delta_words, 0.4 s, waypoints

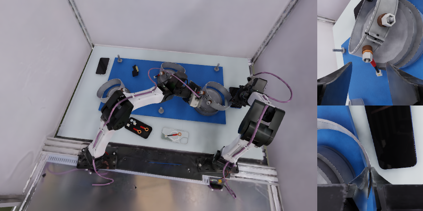R 417 880 497, -3 81 59, 87 30 -38, 5. L 204 805 503, 90 43 6, -30 72 -62, 58. Camera 937, -1 88 47, 100 1 0

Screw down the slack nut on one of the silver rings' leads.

R right 2 tipaway 0 close 5 L down 1 away 9 tipnear 51 ccw 23 tipright 5 open 1
